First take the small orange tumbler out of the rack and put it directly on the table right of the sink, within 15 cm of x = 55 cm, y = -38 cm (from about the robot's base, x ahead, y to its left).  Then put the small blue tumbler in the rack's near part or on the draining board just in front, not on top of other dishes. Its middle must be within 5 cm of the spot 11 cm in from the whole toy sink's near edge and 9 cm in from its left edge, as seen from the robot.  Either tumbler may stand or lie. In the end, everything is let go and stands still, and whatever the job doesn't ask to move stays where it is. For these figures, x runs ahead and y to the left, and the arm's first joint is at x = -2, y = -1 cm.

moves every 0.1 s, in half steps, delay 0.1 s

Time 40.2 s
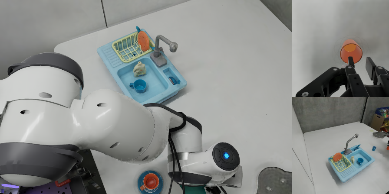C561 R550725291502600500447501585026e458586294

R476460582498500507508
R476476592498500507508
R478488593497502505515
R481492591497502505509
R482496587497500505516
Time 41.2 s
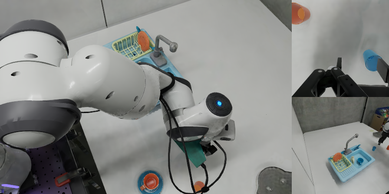C561 R547717325501600502441499581061e454580307

R501508538494502505506
R504512536494502502505
R505516533494504502500
R505522527494504502500
R508526522493504504500
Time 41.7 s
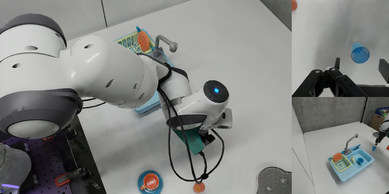C561 R546717333501600503440498580067e453580310

R509528516494504502500
R510528515494504502500
R509528513494504502500
R510528515494504502500
R510526512493504501500
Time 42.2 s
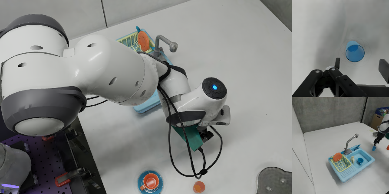C561 R545719336500600503439498579067e454582312

R512522508493504501500
R511518504493504501500
R513516500493504501500
R511514498493504501500
R510516496493504501500
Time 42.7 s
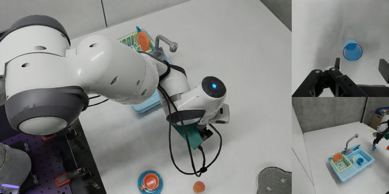C561 R546720338500600502439498579067e455583313

R507514496494504502500
R505512496494502502500
R503506497
hold
hold
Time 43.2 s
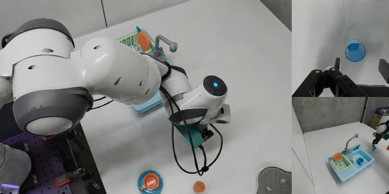C561 R547722338499600500440500580067e456586313

R499496498
R497496497
R497496497
R496498498
R497498500
